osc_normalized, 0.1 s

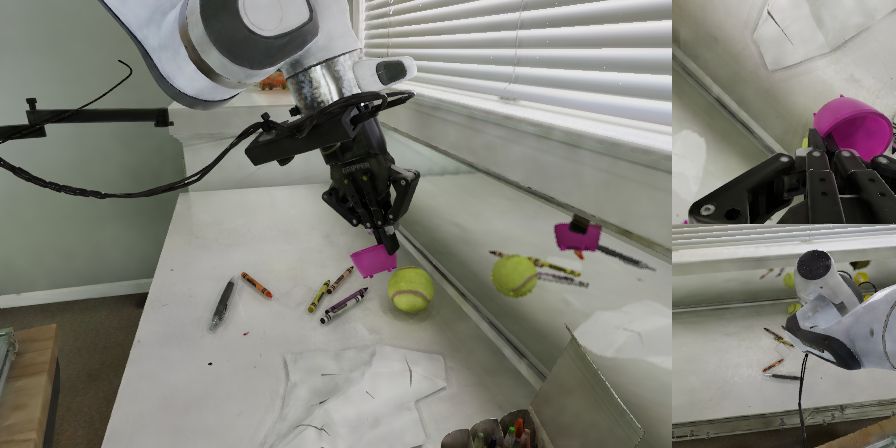R 552 -75 127, 29 -22 -93, -43 84 -33, 4. Camera 286 -483 344, 40 84 -37, 90 -43 0

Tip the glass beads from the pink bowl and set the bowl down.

[-0.004, 0.054, -0.009, 0.025, 0.005, 0.004, 1.00]
